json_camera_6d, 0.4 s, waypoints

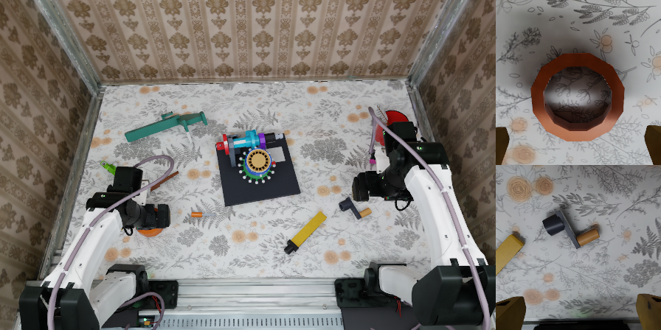R 321 75 869, 2 37 93, 100 -1 -1, 76. L -282 151 955, -2 27 96, 100 -8 4, 93. Camera 965, -2 -50 -87
{"right": {"position": [0.321, 0.075, 0.869], "rotation": [-0.008, -0.930, 0.368, 1.000, -0.013, -0.013], "gripper": 0.076}, "left": {"position": [-0.282, 0.151, 0.955], "rotation": [-0.090, -0.958, 0.271, 0.996, -0.082, 0.039], "gripper": 0.093}}

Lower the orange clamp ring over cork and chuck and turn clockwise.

{"right": {"position": [0.321, 0.075, 0.869], "rotation": [-0.008, -0.930, 0.368, 1.000, -0.013, -0.013], "gripper": 0.075}, "left": {"position": [-0.282, 0.153, 0.977], "rotation": [-0.094, -0.962, 0.258, 0.996, -0.088, 0.032], "gripper": 0.093}}
